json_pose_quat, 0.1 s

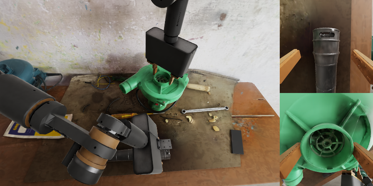R 593 -81 185, -1 0 -100, -67 -74 1, 62. L 371 -60 66, 4 -39 -92, -100 -7 -1, 69. Base. Head 0 55. Camera 273 1 541, 57 0 -82, 0 -100 0
{"right": {"position": [0.593, -0.081, 0.185], "rotation": [0.003, 0.934, -0.358, -0.003], "gripper": 0.062}, "left": {"position": [0.371, -0.060, 0.066], "rotation": [0.132, 0.714, -0.671, 0.150], "gripper": 0.069}, "base": [0.000, 0.000, 0.000], "head": [0.000, 0.959]}

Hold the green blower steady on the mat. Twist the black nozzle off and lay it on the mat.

{"right": {"position": [0.593, -0.083, 0.185], "rotation": [0.005, 0.957, -0.290, -0.001], "gripper": 0.021}, "left": {"gripper": 0.070}}
